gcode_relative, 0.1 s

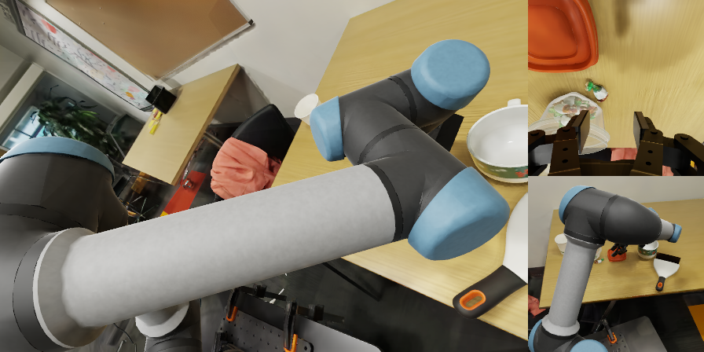R 559 -287 104, 19 62 -76, -96 29 0, 40. Camera 241 -516 585, 36 71 -60, 27 -70 -67

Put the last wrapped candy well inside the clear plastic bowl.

G91 G1 X2.8 Y2.7 Z-4.4 A0.0 B0.0 C0.0 S40.3
